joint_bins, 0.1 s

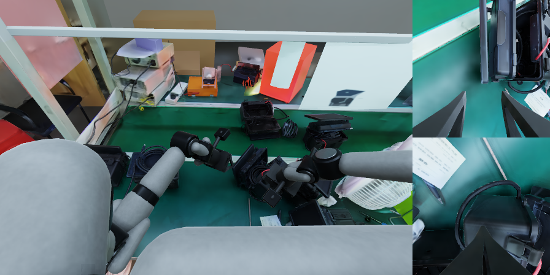R joints -47 59 -83 -102 -38 -1 -40, 389 -190 106, 11 12 -99, 66 73 16, 0. L joints -3 19 -28 -112 29 66 -10, 474 -28 147, 26 -60 -76, -60 -71 36, 39. Torso joints 720. Base. Camera 64 59 713, 70 -1 -72, -1 -100 1

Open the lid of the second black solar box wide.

128 128 128 128 128 128 128 0 128 128 128 128 128 128 128 110 128 128 128 128
